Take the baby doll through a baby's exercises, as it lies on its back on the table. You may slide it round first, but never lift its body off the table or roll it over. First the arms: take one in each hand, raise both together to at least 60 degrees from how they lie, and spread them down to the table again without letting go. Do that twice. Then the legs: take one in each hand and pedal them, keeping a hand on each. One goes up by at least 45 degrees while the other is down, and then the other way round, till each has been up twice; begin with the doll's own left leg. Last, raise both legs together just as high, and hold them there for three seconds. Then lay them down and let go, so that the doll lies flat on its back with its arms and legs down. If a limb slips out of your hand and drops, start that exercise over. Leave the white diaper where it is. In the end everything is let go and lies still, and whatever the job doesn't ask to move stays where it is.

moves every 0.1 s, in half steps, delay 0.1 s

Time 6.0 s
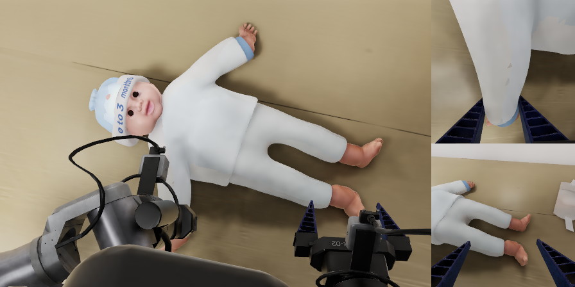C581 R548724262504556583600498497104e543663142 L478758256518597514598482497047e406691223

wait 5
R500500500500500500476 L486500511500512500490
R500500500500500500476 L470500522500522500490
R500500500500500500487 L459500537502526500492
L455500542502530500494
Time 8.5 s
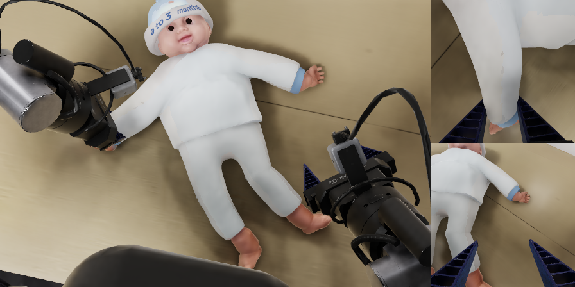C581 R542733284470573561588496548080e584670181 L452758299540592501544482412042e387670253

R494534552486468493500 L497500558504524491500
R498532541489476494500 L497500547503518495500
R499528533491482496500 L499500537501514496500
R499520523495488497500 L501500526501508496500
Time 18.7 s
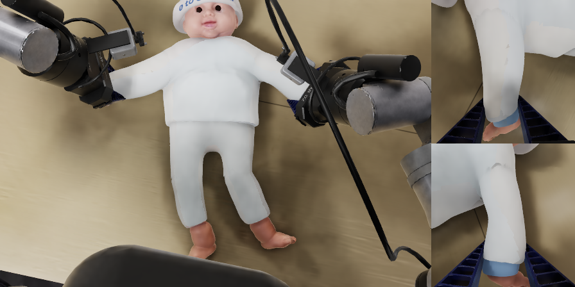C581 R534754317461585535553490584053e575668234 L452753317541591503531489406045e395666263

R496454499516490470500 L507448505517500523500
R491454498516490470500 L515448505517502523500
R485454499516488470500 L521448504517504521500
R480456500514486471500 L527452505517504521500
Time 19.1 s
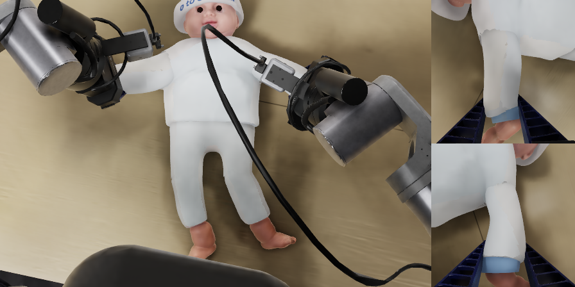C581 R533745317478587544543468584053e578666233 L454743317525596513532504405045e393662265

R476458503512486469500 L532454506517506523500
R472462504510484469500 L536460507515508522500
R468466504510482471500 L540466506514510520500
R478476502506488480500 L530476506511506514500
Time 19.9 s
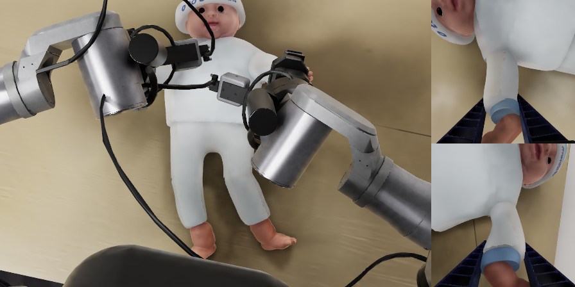C581 R524735317495586551519451585053e573666239 L464733317507597525523523405045e403661273

R539526502493516526500 L460524504490492480500
R543536501490518529500 L454534505488490480500
R541540500488518529500 L456540505486492480500
R532544498486516529500 L462544504485494478500
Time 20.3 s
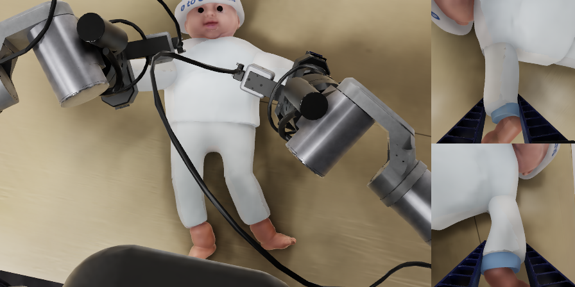C581 R530740317483587547536461585053e577666234 L458739317520596517529511405045e395661268

R526546499484514530500 L466546505485494478500e482520471
R520548498483512528500 L474546503486496480500e496522478
R514544497485510526500 L482544504488496482500
R508530498489508518500 L487532505491496487500
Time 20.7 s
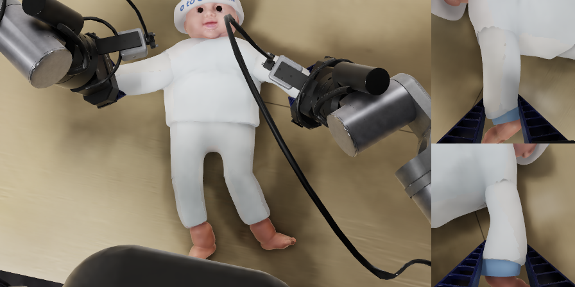C581 R534749317468586539549480585053e578666233 L453748317535594507530496405045e392664263

R504524499491506514500 L491526504492498489500
R502522500491504514500 L495522505494500491500
R502520500492502512500 L495520505494498493500
R502514502494502509500 L497514507496500493500
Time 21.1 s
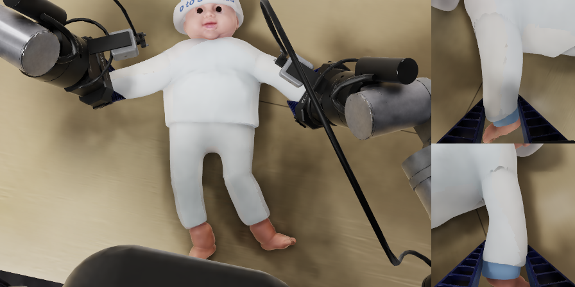C581 R534755316459585534552492585053e575668234 L453753316542591502529488405045e394667263

R502510502493502507500 L497512507497500495500
R502508502495502505500 L495510507
R502508502497502505500 L497508507499500496500
R500508502495502507500 L497508507499500494500
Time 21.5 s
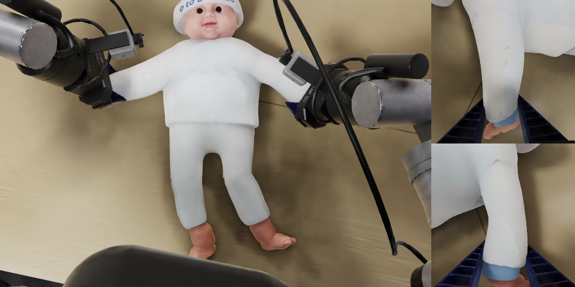C581 R533757316455584531553498585053e573669236 L453756316545589499528485405045e397668263

R500508502495502507500 L497510507497498495500
R503504504 L497506507
R503498504 L495500507
R503496504 L495498505
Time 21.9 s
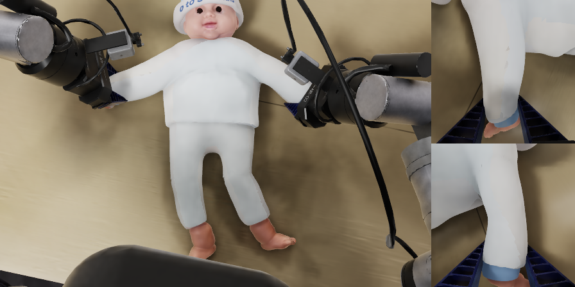C581 R533759316452583529554502584053e570669237 L453758316548588497527482405045e398669264

R505496503 L495498505
R505496503 L495498505
R502496502 L497500505
R502498502 L496500503
R504500501
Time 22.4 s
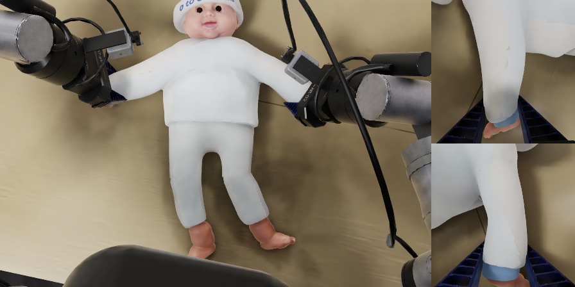C581 R533758316452583529554502584053e570669237 L453758317548588498528482406045e398669264

R504500501
hold
hold
R502500500500500500515 L498498500500500502523
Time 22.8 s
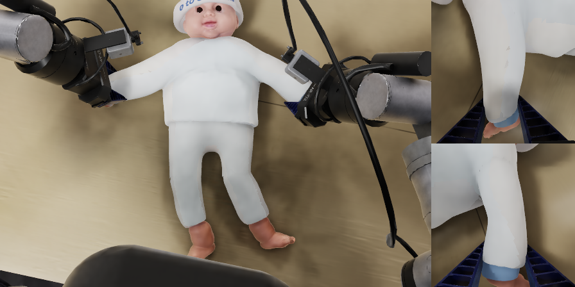C581 R533758316452582529554502584053e571669237 L453758317548588498528482406045e398669264

R502498500500500500515 L500498500500500500523
R505478497498500500509 L499462494498496498513
R505456495496502501500 L492428489498488498500
R507440494 L492408481497480496500
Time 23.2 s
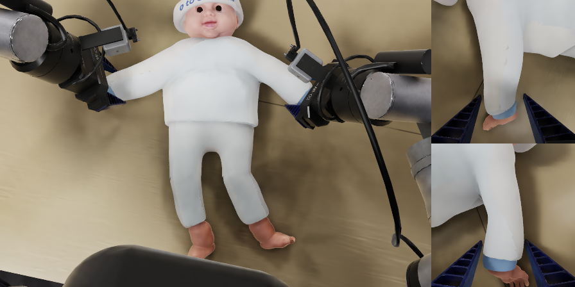C581 R534755316452583529555503583067e573668237 L451752317548588499531482407067e395667262

R505434493498500502500 L499410465493476497500
R500436482494504501500 L511434453493472497500
R494440471490508502500 L520456447493468495500
R485450456490508502500 L522474438491466496500
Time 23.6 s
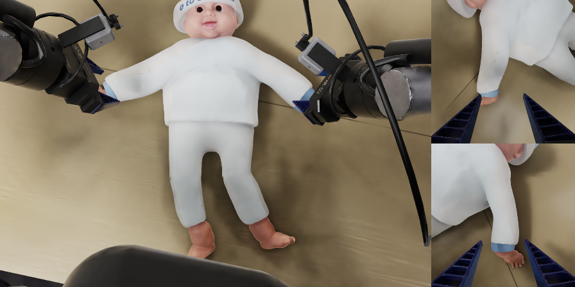C581 R536742314453584527558507581067e580663234 L451737310549587506551477417067e382661256

R483462444488508502500 L523480442493466495500
R475474436485508505500 L526486438493466495500
R475480436484512503500 L526488438491466496500
R472488432484512503500 L528492439491468496500
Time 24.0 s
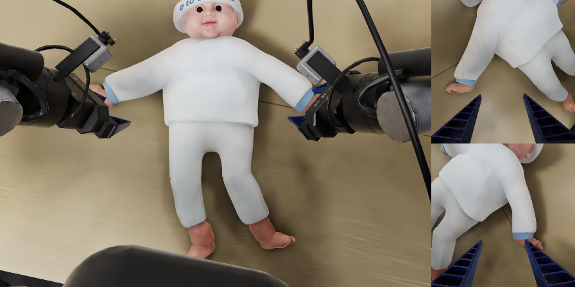C581 R532735303453585523565516574067e586660229 L455733299549586514571471436067e376661247

R470492431486510503500 L528494439493466495500
R471498430484510503500 L532496436491466494500e505538446
R469500429484510503500 L532498436491466494500e514544446
R471502428484512503500 L531500443491464496500
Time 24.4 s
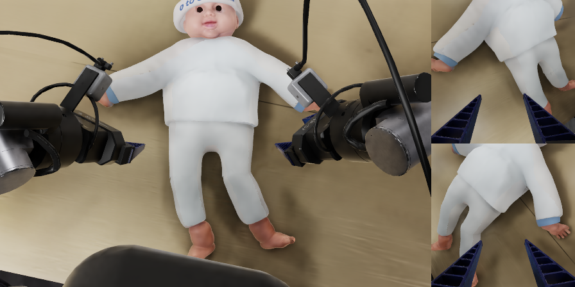C581 R527733290453586519572525565067e590659223 L461733288546586522584465459067e376667237

R469504429482512504500 L533502440491466496500
R471510430482512504500 L535506442491466494500
R471514430482512504500 L537512443489466494500
R483510455490506502500 L523508465493480497500
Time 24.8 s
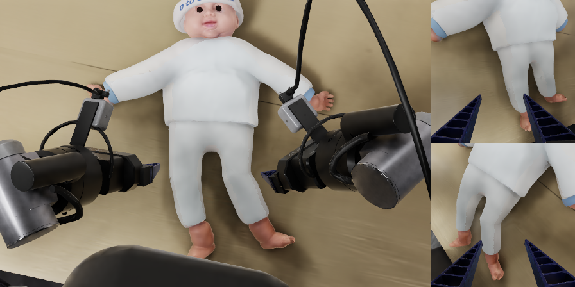C581 R521734277453587513577534553067e591660219 L467734278542586530591461485067e381676227

R485518466492504502500 L525512474495484497500
R487526468490508502500 L529522480493478497500
R482528463489506504500 L531524473491478498500
R489516476492504502500e491518487 L517516484496488499500
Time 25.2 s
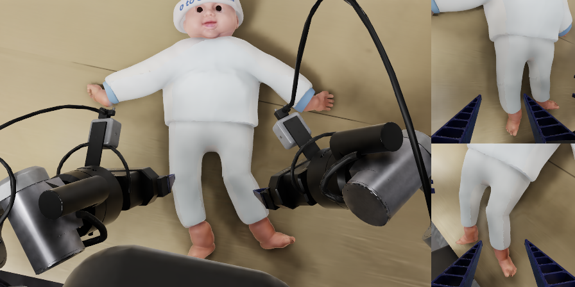C581 R519737270452587510580538547067e590662216 L472737273539586533591459501067e388682220

R493516485494504501500e490516490 L514514487496492499500
R492516489 L513514493498490498500
R494516489496502501500 L516514489496490499500
R493514487494502501500 L513512491496492499500
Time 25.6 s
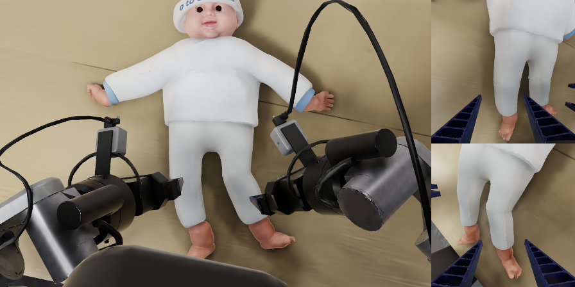C581 R518740268452587509581540544067e589665214 L475740271537587534590458509067e393685217

R496512489 L509510492498494498500
R496510489 L507510494498494500500
R494510489496502503500 L509508494
R494512491 L509508494498494498500
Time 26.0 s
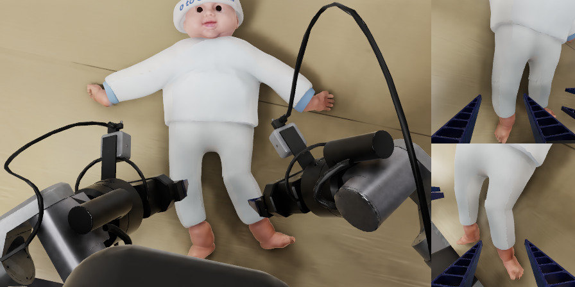C581 R518742267452587507581541542067e588666214 L477742270536587534590458513067e396687215

R494510491 L509508494498494498500e517506484
R494506491 L505504495
R496504493
R497502495
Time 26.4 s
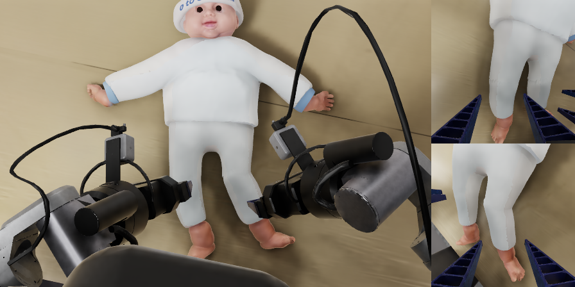C581 R517744266452587507581542541067e588666213 L478743270536587534589457516067e398688213

R497502495
R497502495
R497502495
R497500496
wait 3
R487516498498502500500 L508518498
R477532499 L516534499
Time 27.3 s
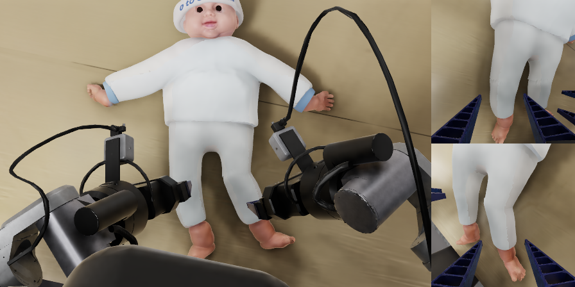C581 R517744265451587507581542541067e588667213 L478744270535587534589458516067e399688213

R479540498 L520542496
R486534501 L518536496
R488528500 L514530497
R492520502 L510520500
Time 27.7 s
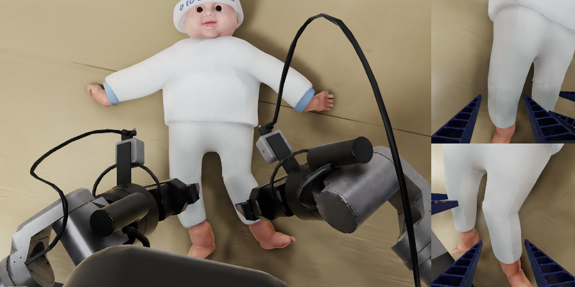C581 R512751265451587506581543540067e584671214 L482751269535587534589458516067e401689212

R494518501 L508516500
R496516501 L510514500
R496514501 L508514498
R498512500 L508512500
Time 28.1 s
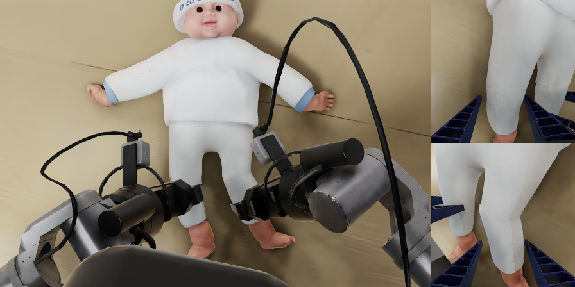C581 R510754265451587506581543540067e582673215 L483754269535587534589458516067e403690212

R498512502 L506510501
R498512500 L508510500
R498512500 L508510500
R498508502 L506508499
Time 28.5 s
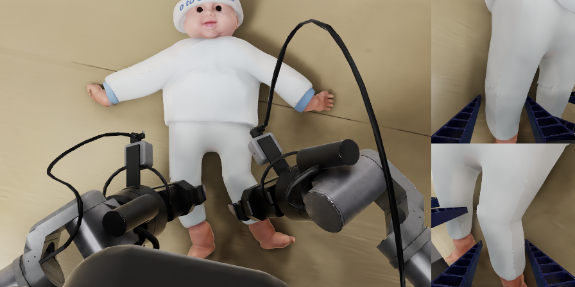C581 R509757265451587506581543540067e581674215 L484756269535587534589458516067e404690212

R500504502 L502504500
hold
hold
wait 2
R502502502502500498476 L502500500500500500482
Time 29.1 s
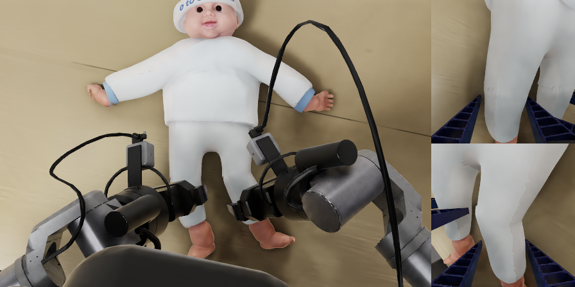C581 R509757265451587506581543540067e580674215 L484757269535587534589458516067e404690212

R502500502502500500476 L502500500500500500482
R498498500500500500486 L500500500500500500489
R500498500500500500494 L498500500500500502494
L498500500500500502495
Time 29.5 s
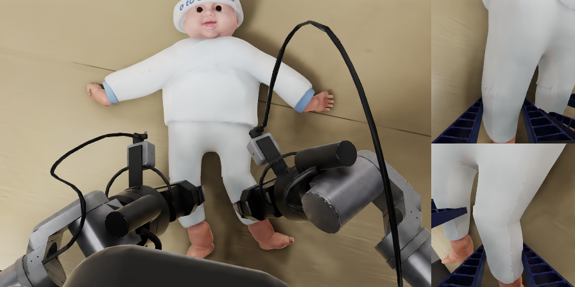C581 R509757265452587507581542540048e580674215 L485757269536587534589457516054e404690212

hold
L500500500500500500506
R500500500500500500506
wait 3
R500496500496504501500
R500492498490506500500
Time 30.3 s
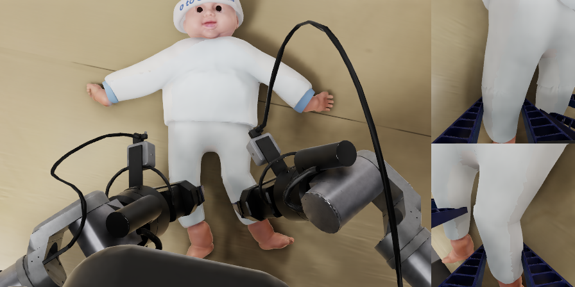C581 R509757265451587507581543540047e580674215 L485757269535587534589458516053e404690212

R497480496480512500500 L498500500500504500500
R497470495472518502500 L498500498500508500500
R496466499469520500500 L498500500500508500500
R496466503467520497500 L498500502500508500500
